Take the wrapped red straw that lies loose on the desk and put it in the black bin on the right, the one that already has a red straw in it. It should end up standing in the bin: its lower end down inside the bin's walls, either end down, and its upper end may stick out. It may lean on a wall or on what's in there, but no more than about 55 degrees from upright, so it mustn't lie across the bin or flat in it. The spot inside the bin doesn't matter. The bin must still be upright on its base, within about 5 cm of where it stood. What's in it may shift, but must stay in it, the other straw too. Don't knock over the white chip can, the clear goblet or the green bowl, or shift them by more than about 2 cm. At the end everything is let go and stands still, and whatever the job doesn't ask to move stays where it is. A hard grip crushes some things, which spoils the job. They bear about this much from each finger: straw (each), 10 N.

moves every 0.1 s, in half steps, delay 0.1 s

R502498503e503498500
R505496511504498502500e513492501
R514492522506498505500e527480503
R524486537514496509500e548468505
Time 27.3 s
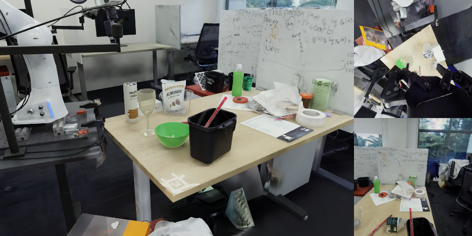C523 R433547566519597485499515599089e313466524

R539478556521496515500e572454507
R555474569524494519500e599440510
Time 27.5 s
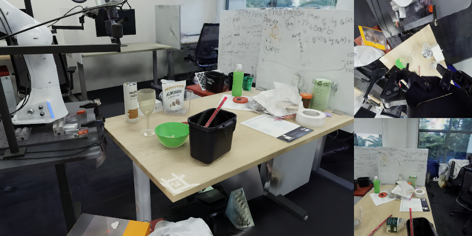C523 R435546568518598489499512599089e315464524

R571474577528494522500e623432516
R589476581531494525500e647430521
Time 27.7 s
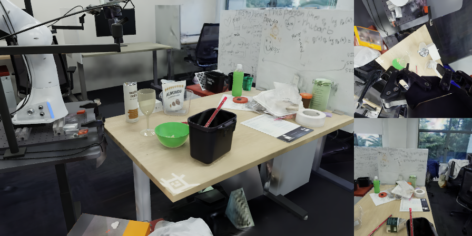C523 R438543572515599495498506600089e321461525

R606482581532496526500e664432528
R628488577532498526500e684440534
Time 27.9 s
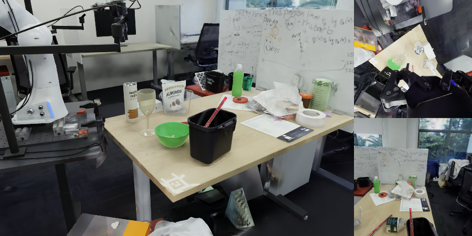C523 R444542577510599503497498600089e329457526

R649498572532500526500e698450543
R669512562531502525500e711464551
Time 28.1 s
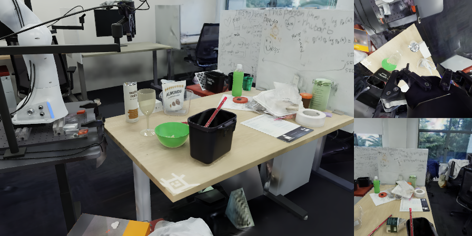C523 R453541581504599511498489599089e341453528

R685530550528506522500e720482560
R700548537523508518500e724502566
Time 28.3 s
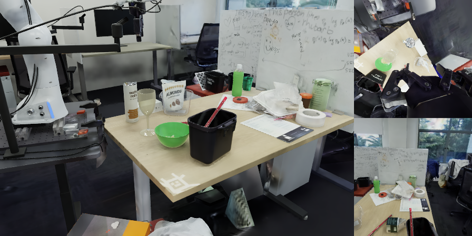C523 R464542584499598518500482598089e354451531

R713568523521510515500e725524571
R718586509515510511500e723546577
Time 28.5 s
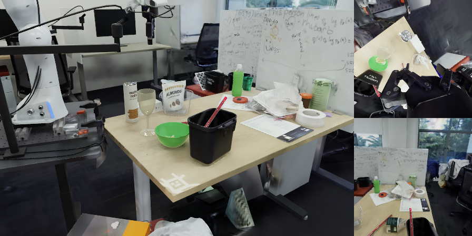C523 R477546585496597524505476597089e368451535

R721604494510510507500e718568581
R719618481504508502500e707590584
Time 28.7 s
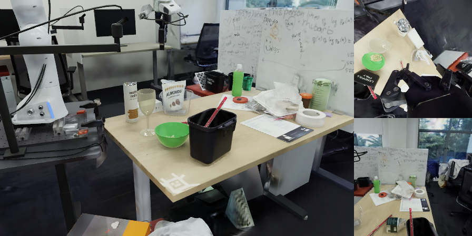C523 R492553584495596528509473596089e383454540

R713630473496506498500e694608586
R703636466491502494500e679626585
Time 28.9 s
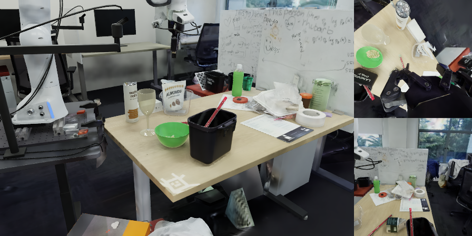C523 R506562580495596528512473595089e396460545

R690640462487498492500e662640582
R676640463485494489500e645652580
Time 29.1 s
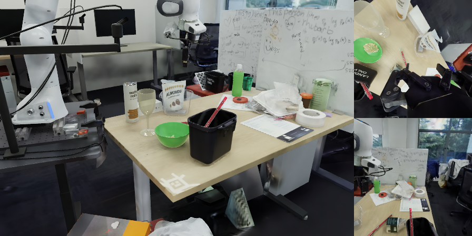C523 R518573577496597526513475596089e408468550

R663640465482490489500e626658574
R648636471479486485500e610664568
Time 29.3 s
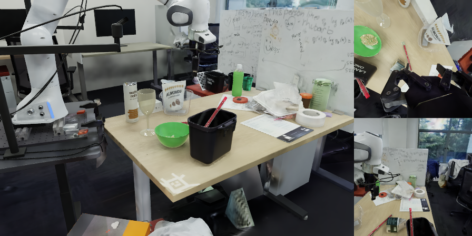C523 R528584573498597522512478597089e417477555

R632630478477482485500e591664560
R617624487477480485500e575660552
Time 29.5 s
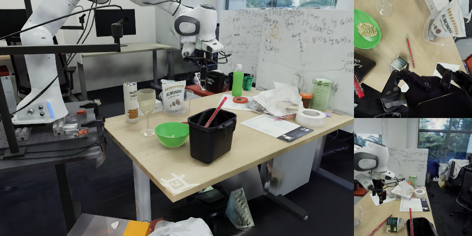C523 R537594570500598517509483598089e424488559

R601614496478476487500e560654545
R584604503479476488500e549646536
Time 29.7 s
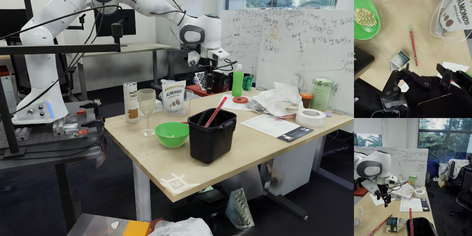C523 R543603568502599512504488599089e428497562

R570594508480474490500e536632528
R558582512483476490500e527616520
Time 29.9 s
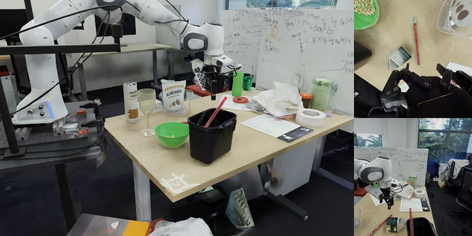C523 R547611568503600508499492600089e431506565

R548566515486478491500e521598515
R538550512490482493500e514578509
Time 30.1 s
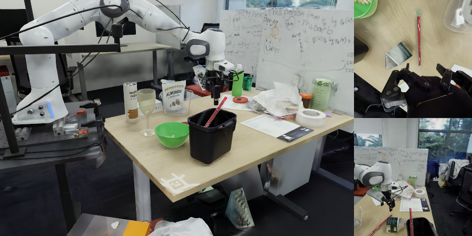C523 R549617569504600504494496600089e432513566

R531530509492486493500e511556505
R525514507494490495500e506538501
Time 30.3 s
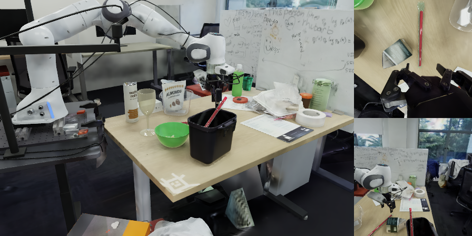C523 R551621570505600502491499600089e433517567

R521502505498494497500
R518494504
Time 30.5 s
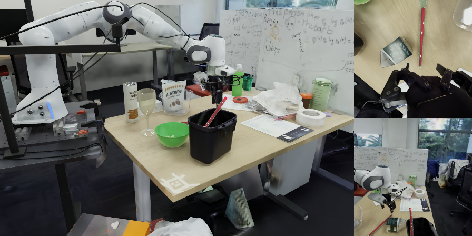C523 R551622570505600501489500599089e433519567

R514494502
R511494502
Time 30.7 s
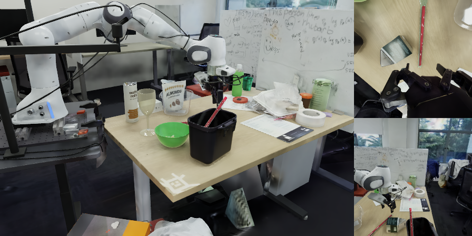C523 R552621570506600501489500599089e433520567

R508496501
R506498501
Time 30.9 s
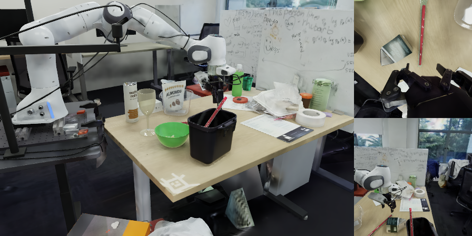C523 R553621570507600500489500599089e434520567

hold
hold
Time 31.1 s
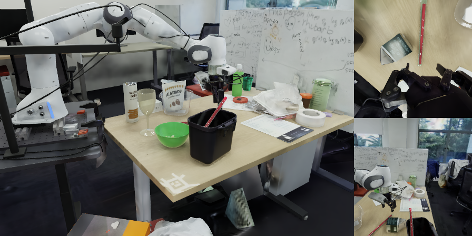C523 R553621570507600501488500599089e434520567

hold
hold
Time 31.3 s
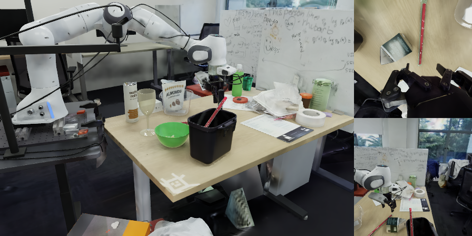C523 R553621570506600501488500599089e434521567

hold
hold
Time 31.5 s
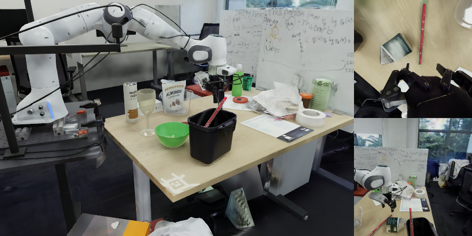C523 R553621570506600501488500599089e434521567

hold
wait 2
R508520504500500497460
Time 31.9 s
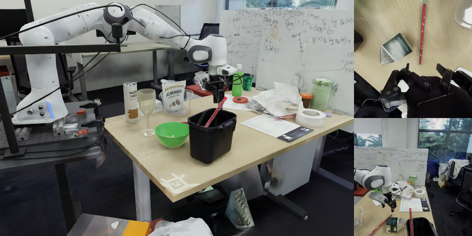C523 R553621570506600501488500599089e434521566

R515540507501500494460
R518560507500500493460
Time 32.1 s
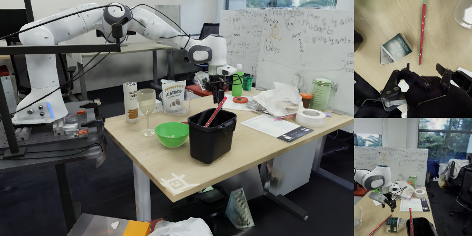C523 R553622570506600501488500599077e434522566

R522570506501500492460
R521558505501500492460
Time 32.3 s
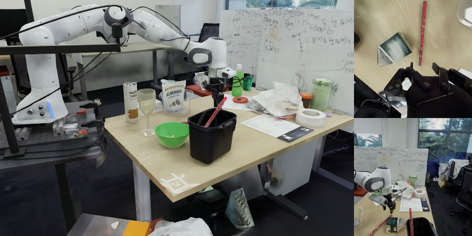C523 R553627571506600501488500599057e435525566

R519550506501500492469
R518540504501500492478
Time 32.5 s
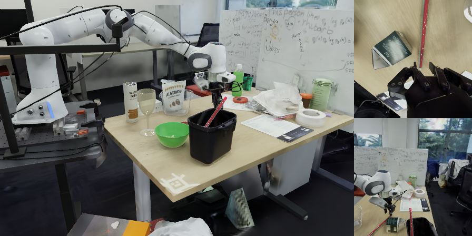C523 R554631570507600501487500599038e435528565

R518534507502502493488
R516530505501502494500
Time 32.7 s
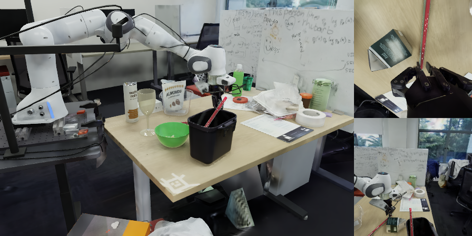C523 R554634571507600501487500599025e435530565

R516524505501502494500
R515522504501502494500
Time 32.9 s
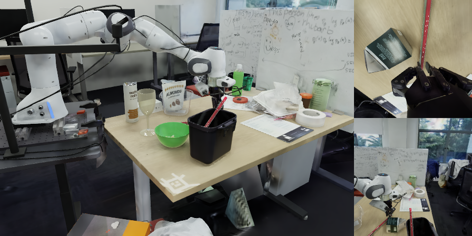C523 R554636571507600501486500599025e436532564

R514520505501504494500
R514518505502504493500
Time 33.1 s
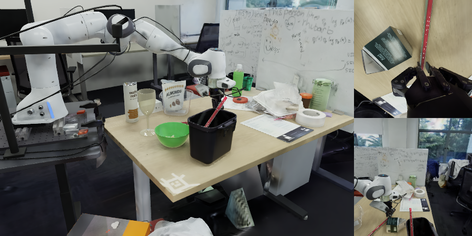C523 R554637570507600501486501599025e436533564

R514516505502504493500
R514514505502504493500
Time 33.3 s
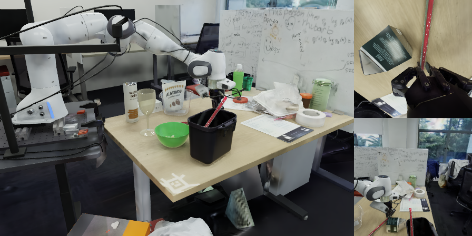C523 R554638571508600501486500599025e436534564

R514512505501504494500
R514508505501504494500
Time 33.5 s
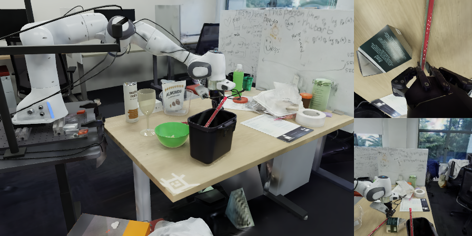C523 R554639571508600501486500599025e436535563

R514506505501506494500
R512504503501506494500
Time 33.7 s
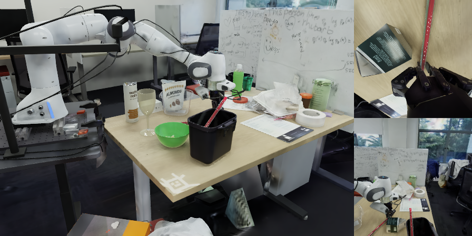C523 R554640571508600501485500599025e436535563

R511502505501506494500
R511502505501506494500
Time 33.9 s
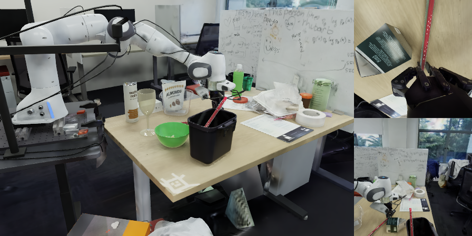C523 R555640571508600501486500599025e436535563

R510502503502504496500
R506502501
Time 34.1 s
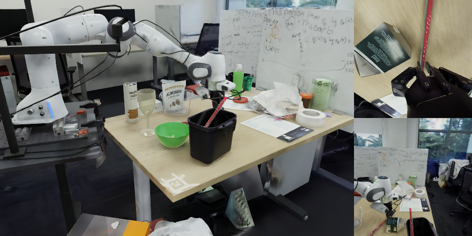C523 R555640571509600501487500599025e436536563

hold
hold
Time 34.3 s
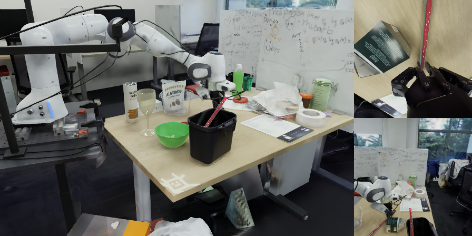C523 R556640571510599502488499599025e436536563

hold
hold
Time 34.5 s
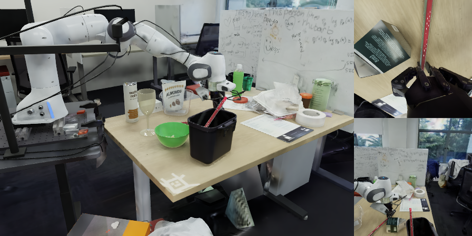C523 R556640571510599502488499599025e436536563

hold
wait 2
R499498498498500501485
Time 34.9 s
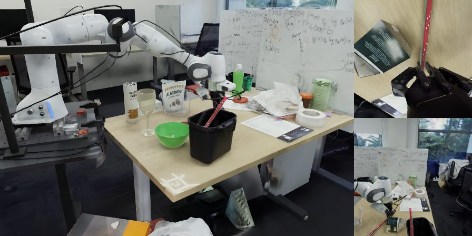C523 R556640571510599502488500599025e436536563

R500498500500500500485
R500498500500500500487
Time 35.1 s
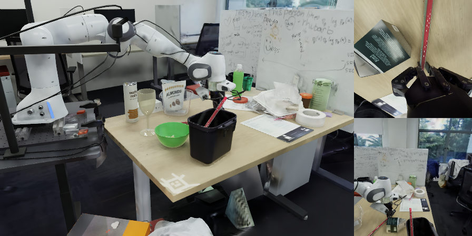C523 R556640571510599501488500599013e436536563

hold
hold
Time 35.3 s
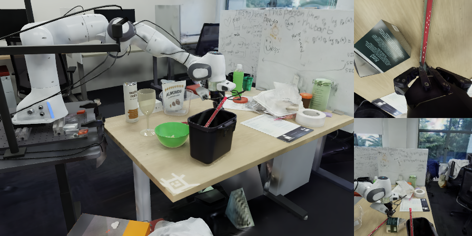C523 R556640571510599501488500599011e436536563

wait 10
R499452498
R499404496
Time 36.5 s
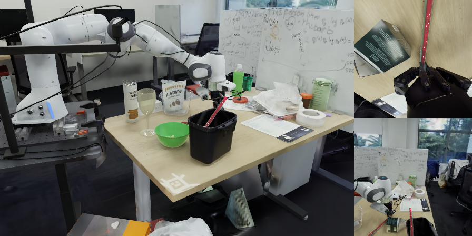C523 R556640571510599501488500599011e436535563

R500360493502492496500
R490332493502486493500
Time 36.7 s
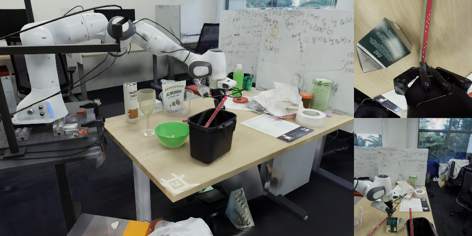C523 R559632571513599502488500599011e436531563

R477326492505480494500
R467328492505478494500
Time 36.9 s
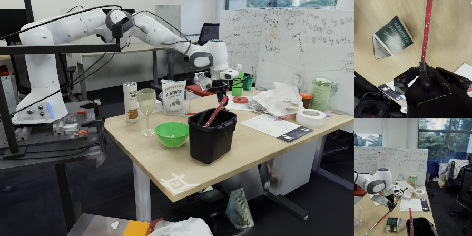C523 R561619571516599503484499599011e435522565

R463340477507478492500
R463348463506476491500
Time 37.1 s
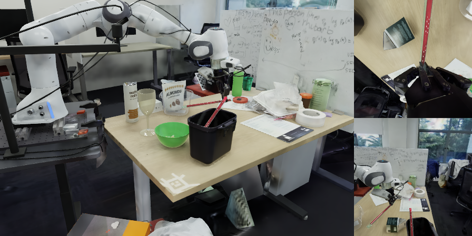C523 R562606570519598506478499598011e433513565

R468366432507476490500
R474378410508474487500
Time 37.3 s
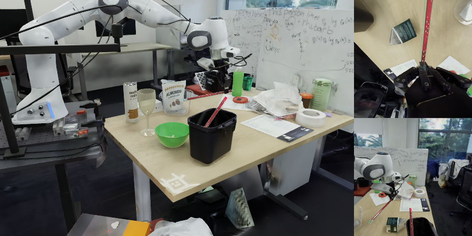C523 R562594566522597508473498596011e430505565

R478410402509476489500
R482434404511476487500
